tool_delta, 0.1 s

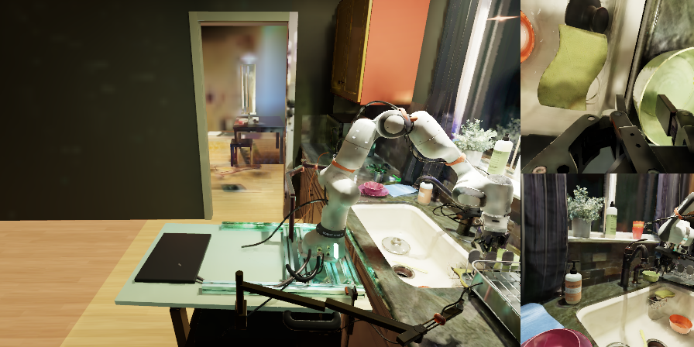R 927 716 973, 22 97 6, 96 -23 18, 34. Camera 781, 0 36 93, 100 0 0

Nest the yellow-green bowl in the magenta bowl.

R494503516499497500501
